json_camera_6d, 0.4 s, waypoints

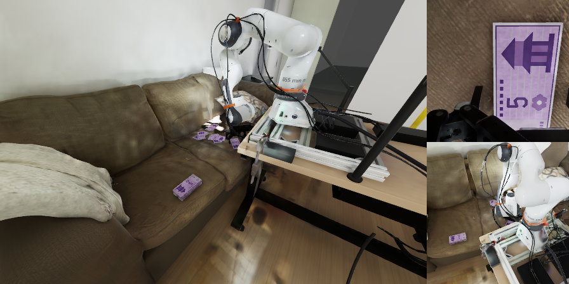R 166 5 1082, 8 83 56, -99 13 -5, 88. Camera 779, 0 -83 -56
{"arm": {"position": [0.166, 0.005, 1.082], "rotation": [0.118, 0.547, -0.829, -0.990, 0.132, -0.053], "gripper": 0.088}}

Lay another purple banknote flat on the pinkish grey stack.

{"arm": {"position": [0.166, 0.005, 1.082], "rotation": [0.119, 0.549, -0.827, -0.990, 0.127, -0.058], "gripper": 0.071}}
